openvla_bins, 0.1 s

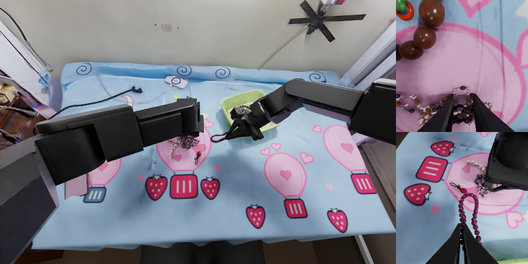R 101 15 572, -70 52 50, -27 -83 48, 4. L -32 14 665, 0 49 87, 100 -1 1, 24. Base. Camera 599, 0 -49 -87

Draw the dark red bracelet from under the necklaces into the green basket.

136 121 129 128 130 127 0 128 127 124 126 128 128 67 128 128 128
